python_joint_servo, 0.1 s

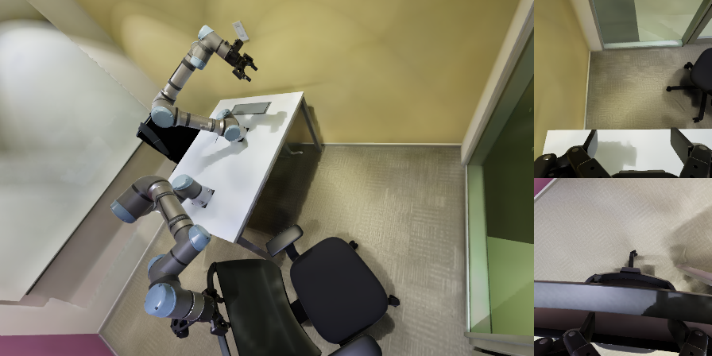R joints -114 -131 -53 -82 90 100, 667 -727 198, 7 -3 -100, -83 56 -7, 87. L joints -44 -53 -110 -85 70 42, 373 344 425, 49 2 -87, 1 -100 -1, 87. Camera 1159 -544 970, -56 37 -74, 82 38 -42
right.servo_j([-1.989, -2.288, -0.920, -1.425, 1.570, 1.738])
right.gripper.move(0.087)
left.servo_j([-0.762, -0.919, -1.922, -1.487, 1.223, 0.726])
left.gripper.move(0.087)

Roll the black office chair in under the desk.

right.servo_j([-1.960, -2.292, -0.917, -1.417, 1.565, 1.713])
right.gripper.move(0.088)
left.gripper.move(0.088)
